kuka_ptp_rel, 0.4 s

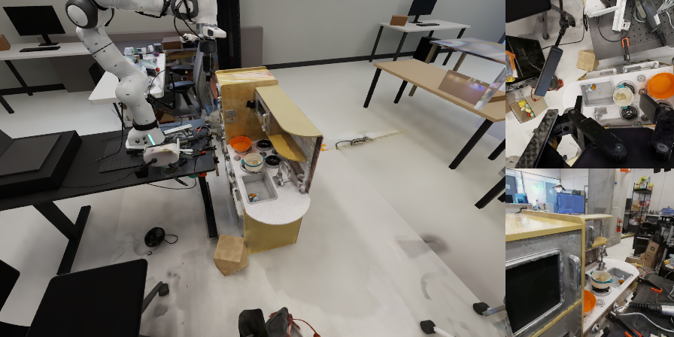R joints -10 -24 -6 -124 -16 98 -4, 380 -185 617, -12 -20 -97, 15 97 -21, 81. Camera 339 -1246 999, 17 72 -67, 97 -23 0

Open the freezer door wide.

PTP_REL {A1 2.11, A2 -3.72, A3 2.27, A4 -7.01, A5 1.83, A6 5.21, A7 3.25}
GRIP(81.8)
